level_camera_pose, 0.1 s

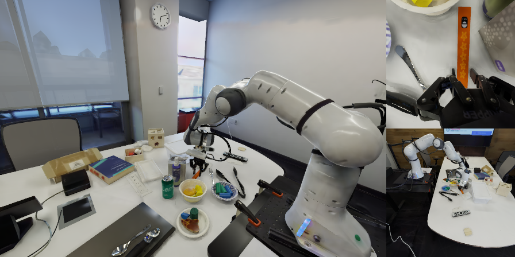R 54 645 894, -10 98 -19, -87 1 49, 42. Camera 657, 1 34 94, 100 -4 0
R513661474490598481413501549042

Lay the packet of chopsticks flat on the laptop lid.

R514664473491598482413501549002
